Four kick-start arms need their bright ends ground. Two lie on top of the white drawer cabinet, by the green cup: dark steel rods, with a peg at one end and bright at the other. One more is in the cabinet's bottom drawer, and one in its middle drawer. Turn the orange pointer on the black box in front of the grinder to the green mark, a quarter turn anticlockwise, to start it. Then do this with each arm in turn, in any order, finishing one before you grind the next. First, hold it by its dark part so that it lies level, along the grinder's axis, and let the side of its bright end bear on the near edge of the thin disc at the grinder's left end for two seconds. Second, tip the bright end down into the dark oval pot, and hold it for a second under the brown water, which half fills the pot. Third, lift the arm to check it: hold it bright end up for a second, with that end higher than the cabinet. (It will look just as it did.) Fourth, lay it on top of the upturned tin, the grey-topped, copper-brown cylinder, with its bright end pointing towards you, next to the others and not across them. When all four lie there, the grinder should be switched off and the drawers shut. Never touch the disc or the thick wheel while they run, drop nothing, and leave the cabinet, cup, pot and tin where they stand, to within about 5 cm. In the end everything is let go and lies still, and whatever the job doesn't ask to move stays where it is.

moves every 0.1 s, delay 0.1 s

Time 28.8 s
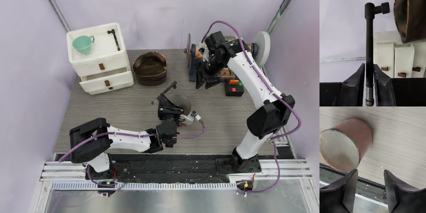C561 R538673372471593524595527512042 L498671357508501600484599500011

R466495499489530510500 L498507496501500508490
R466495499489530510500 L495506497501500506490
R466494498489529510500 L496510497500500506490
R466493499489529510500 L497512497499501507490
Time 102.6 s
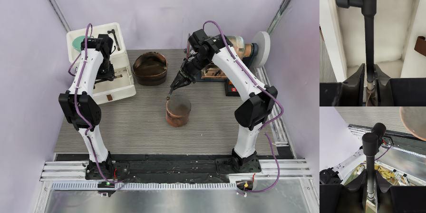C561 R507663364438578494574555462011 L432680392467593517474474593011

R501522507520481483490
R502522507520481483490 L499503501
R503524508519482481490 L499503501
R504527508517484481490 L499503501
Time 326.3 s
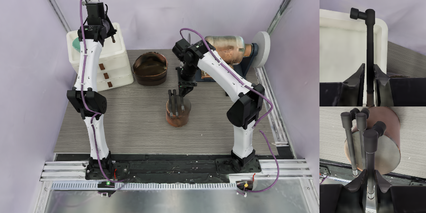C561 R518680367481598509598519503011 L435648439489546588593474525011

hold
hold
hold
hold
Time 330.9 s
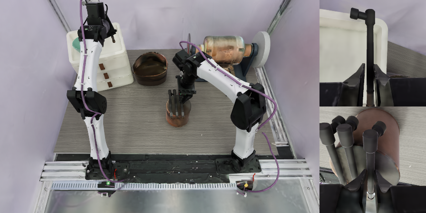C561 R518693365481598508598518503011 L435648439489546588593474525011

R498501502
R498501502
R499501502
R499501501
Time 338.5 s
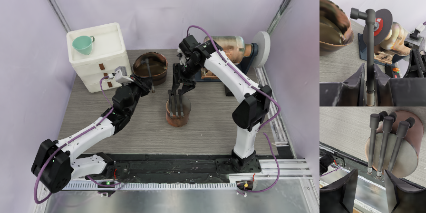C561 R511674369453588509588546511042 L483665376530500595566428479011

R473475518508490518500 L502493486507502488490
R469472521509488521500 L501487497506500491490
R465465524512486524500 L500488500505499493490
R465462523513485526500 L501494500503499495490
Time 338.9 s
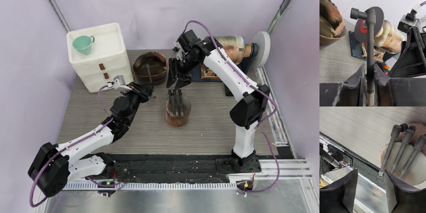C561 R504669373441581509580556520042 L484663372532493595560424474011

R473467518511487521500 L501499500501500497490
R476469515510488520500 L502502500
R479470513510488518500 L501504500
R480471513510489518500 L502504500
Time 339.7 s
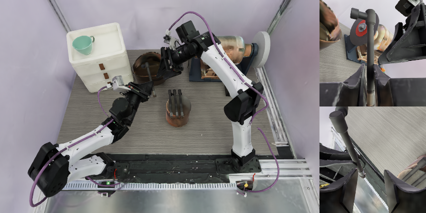C561 R494660379423564507561569538042 L484662372531490595557423473011

R490479509508493512500 L501504501
R490478509508493512500 L500503501
R490479510508493511500
R491480509508493511500
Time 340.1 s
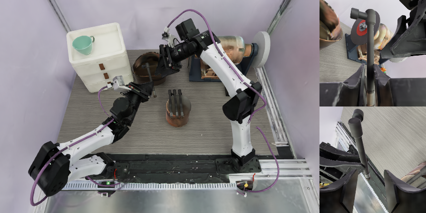C561 R492657380420560506556571542042 L484663372531491595558423474011

R493483507507494509500
R496486505505495508500
R497487505505496507500
R497487505505496507500
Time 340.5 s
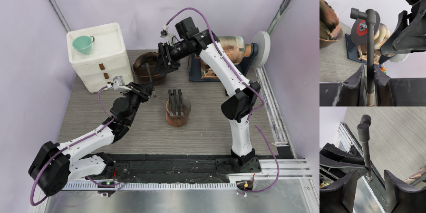C561 R491656381419558505554572544042 L484663372531491595558423474011

R498487505505497507500
R498489505504497506500
R498492503503498504500
R498495501502499502500
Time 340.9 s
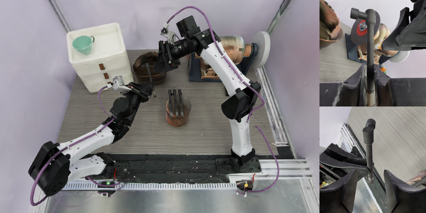C561 R491654382416553505549573548042 L484663372531491595558423474011

R499498500
hold
hold
hold
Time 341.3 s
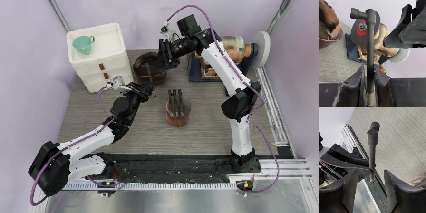C561 R490653382415552505548573549042 L484663372531491595558423474011

hold
hold
hold
hold
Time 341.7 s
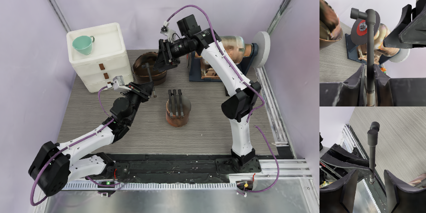C561 R490653382415552505548573549042 L484663372531491595558423474011

hold
hold
hold
hold
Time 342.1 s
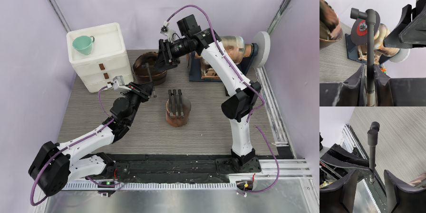C561 R490653382415552505548573549042 L484663372531491595558423474011

hold
hold
hold
R496505498501500502500
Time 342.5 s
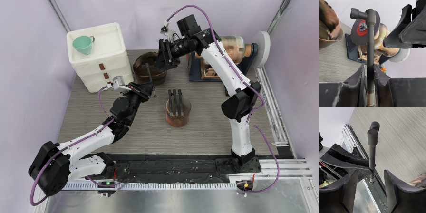C561 R490653382415552505548573549042 L484663372531491595558423474011

R490508496502501505500
R488514493502501506500
R488506490503501507500
R488489491507500508500
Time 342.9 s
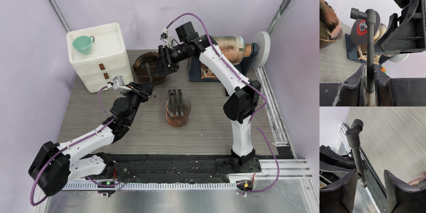C561 R489663382416554503549575544042 L484663372531491595558423474011

R488483492508500508500
R489485492506500507500
R492490491504501505500
R491492492503501504500
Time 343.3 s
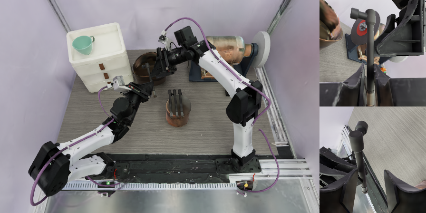C561 R486662381413549505546575548042 L484663372531491595558423474011

R491492493503501503500
R492490494503500503500
R492492494503500503500
R492494494502500502500
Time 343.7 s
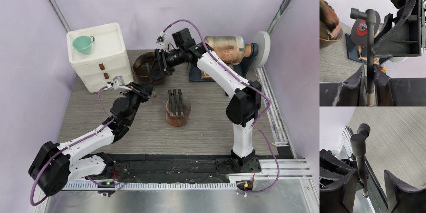C561 R484663380413549505545575548042 L484663372531491595558423474011

R492495495
R493496495
R495495496
R496496497
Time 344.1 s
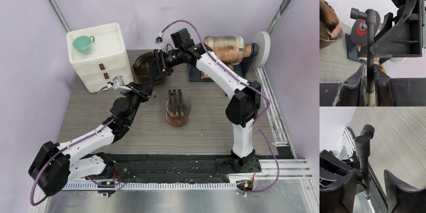C561 R483663380413548505545575548042 L484663372531491595558423474011

R496495497
R496495497
R497496497
R499497497
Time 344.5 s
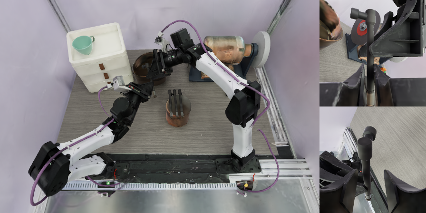C561 R482662380412548506544575549042 L484663372531491595558423474011

R501498498
R502497498
R502495498
R502494498
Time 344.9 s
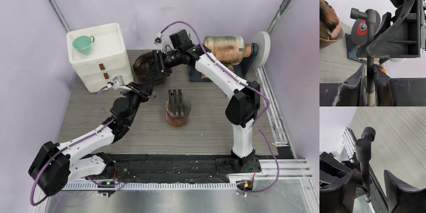C561 R482663379412548506544575548042 L484663372531491595558423474011

R501496498
hold
hold
R500503500
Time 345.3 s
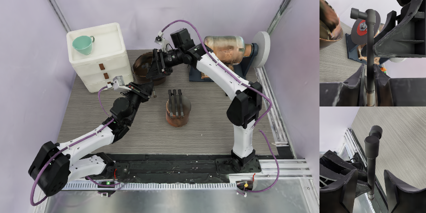C561 R482661379412547507544575549042 L484663372531491595558423474011

R500503500
R500502501
R500502501
R500502501
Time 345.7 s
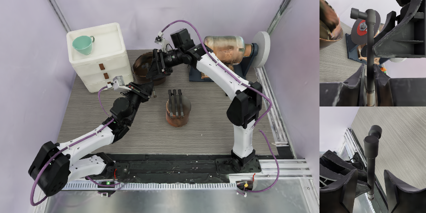C561 R482661379412547507544575549042 L484663372531491595558423474011

R500502501
R500502500
hold
hold
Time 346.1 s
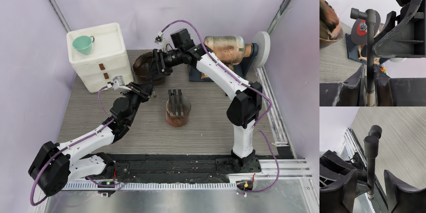C561 R482661379412547507544575549042 L484663372531491595558423474011

R500502500
hold
hold
hold
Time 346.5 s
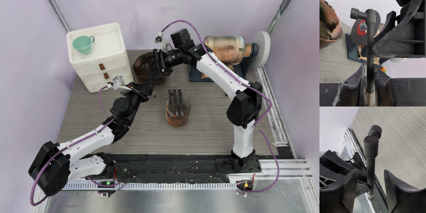C561 R482661379412547507544575549042 L484663372531491595558423474011

hold
hold
hold
hold
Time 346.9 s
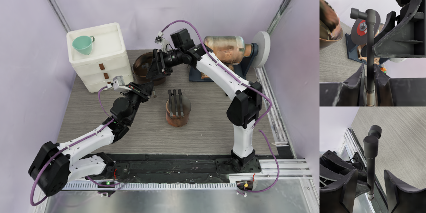C561 R482661379412547507544575549042 L484663372531491595558423474011

hold
hold
hold
hold
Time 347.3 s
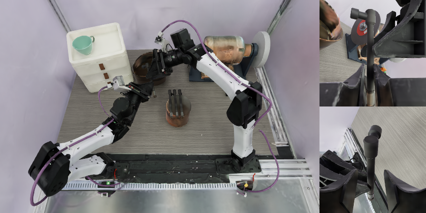C561 R482661379412547507544575549042 L484663372531491595558423474011

hold
hold
hold
hold
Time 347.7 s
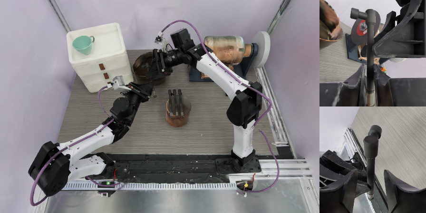C561 R482661379412547507544575549042 L484663372531491595558423474011

hold
hold
hold
hold
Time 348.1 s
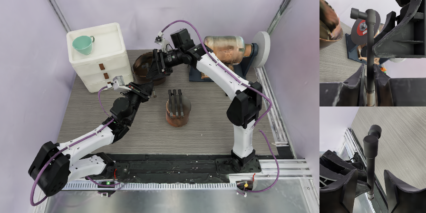C561 R482661379412547507544575549042 L484663372531491595558423474011

hold
hold
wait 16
R500500500500500500460
R500500500500500500460
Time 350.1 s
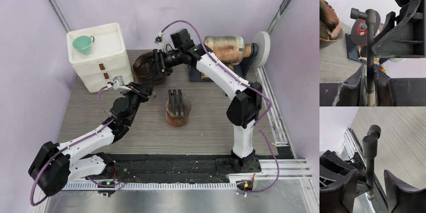C561 R482661379412547507544575549030 L484663372531491595558423474011

R500500500500500500471
R500500501500500500491
R500500501500500500490
R500500501500500500490
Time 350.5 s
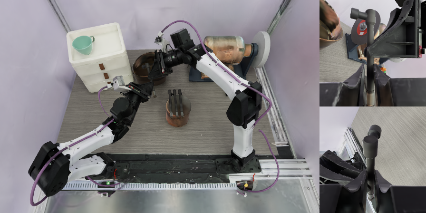C561 R482661379412547506544575549011 L484663372531491595558423474011

hold
hold
hold
hold
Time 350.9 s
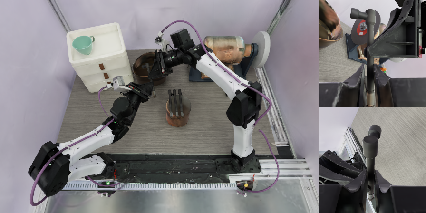C561 R482661379412547506544575549011 L484663372531491595558423474011

hold
hold
hold
hold
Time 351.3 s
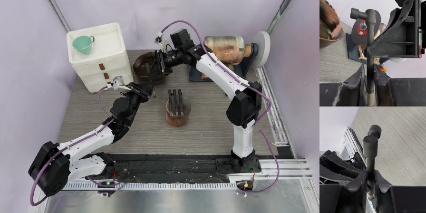C561 R482662379412547506544576549011 L484664372531492595558423474011

hold
hold
L500498500500500500522
L500498500500500500522
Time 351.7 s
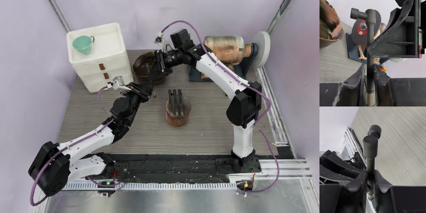C561 R482662379412547506544576549011 L484664372531492595558423474011

L500498500500500500520
R499491501503500503490 L501507501
R498480500506499505490 L503518502494500504500
R498477499507499506490 L503522503493500505500
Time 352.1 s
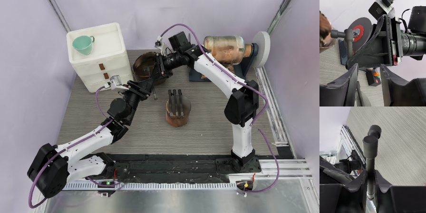C561 R483667379415552504549576544011 L483657372530484594554422469032

R498477499507499506490 L503521503493500505500
R498478499506499506490 L502520503494500505500
R499480498505499505490 L501516501495500504500
R508489501505499502490 L493511489496499504500
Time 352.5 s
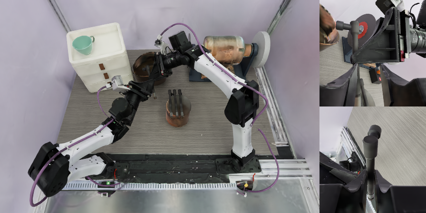C561 R482665380413550507547575547011 L484661372531489595557423472032

R515501506505498500490 L485507477496499504500
R523508514507499495490 L479501467497500505500
R528514522509499491490 L474498463498500506500
R532513530513501487490 L478509475496499510500
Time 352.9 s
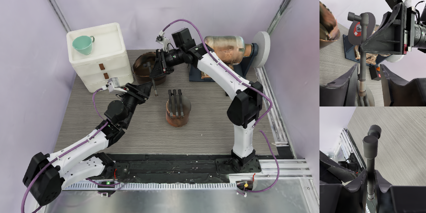C561 R486662382413548510545571554011 L479655365531487594555422471032

R533507536517502484490 L484523487494498514500
R529509540521502482490 L490530496492498517500
R527520541520502479490 L491527499493499517500
R523537537517503475490 L489518501495499516500
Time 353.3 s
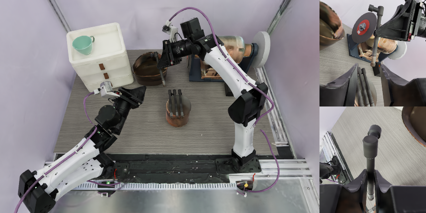C561 R494654391417550523550551570011 L475659361531495595563427475032

R520547533515503473490 L488508504497499516500
R517550529514503471490 L488502505498500516500
R515547526515502471490 L491503505498502517500
R512541524516501471490 L488507506495502521500
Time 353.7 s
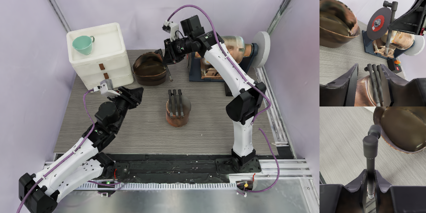C561 R499660398429561535560527575011 L471660363528502596573435480032

R509538521517500471490 L484510508493502525500
R510535520517499471490 L479509508492503527500
R512534521517500471490 L476511506490504528500
R514533522516500470490 L474514502488506529500
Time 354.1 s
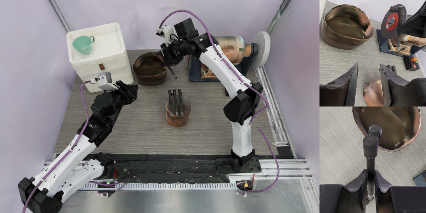C561 R500663401440567544560501580011 L464660367524514596586451485032

R515533522516501468490 L473514498487507528500
R516532521516500467490 L471512494486509527500
R516531520515500467490 L470512490485509527500
R517529518515500466490 L469512485483511526500
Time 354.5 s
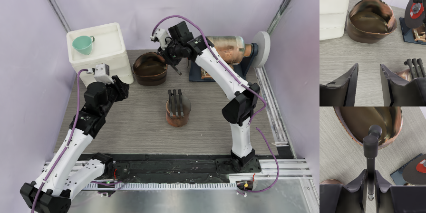C561 R502664403452569555555475580011 L453661368520531593595471489032

R519528518514501465490 L470511481481512524500
R519527518514501464490 L468510474480514522500
R519526517514502464490 L468509468478515520500
R519524517513502464490 L469504465480515517500
